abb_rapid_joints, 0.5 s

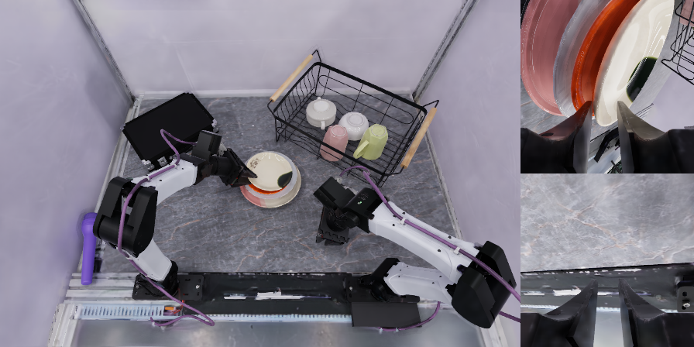R joints 44 66 45 -56 0 60, 122 -139 101, 16 16 -97, -24 -95 -20, 21. L joints -21 95 54 -13 26 -61, 319 71 100, 33 -61 -72, 39 -61 69, 21. Camera -154 7 969, 49 3 -87, 2 -100 -3
T_ROB_R: MoveAbsJ [44.0,65.7,45.1,-55.9,-0.1,59.6], vmax, fine, tool0;
T_ROB_R: g_MoveTo 21.0;
T_ROB_L: MoveAbsJ [-20.7,95.3,54.4,-12.7,26.4,-61.0], vmax, fine, tool0;
T_ROB_L: g_MoveTo 21.1;

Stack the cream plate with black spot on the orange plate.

T_ROB_R: g_MoveTo 21.4;
T_ROB_L: MoveAbsJ [-19.5,88.7,65.5,-43.9,19.8,-55.1], vmax, fine, tool0;
T_ROB_L: g_MoveTo 21.6;
